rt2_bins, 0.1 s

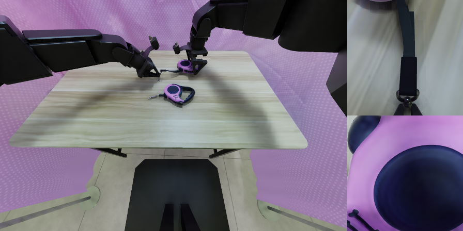R 683 -78 23, -1 1 -100, 99 17 0, 92. L 610 97 32, 23 -63 -74, -94 -34 1, 6. Base. Camera 219 23 327, 50 0 -87, 0 -100 0

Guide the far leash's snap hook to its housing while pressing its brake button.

0 128 128 127 128 128 128 126 130 124 128 125 126 129 255 128 128 128
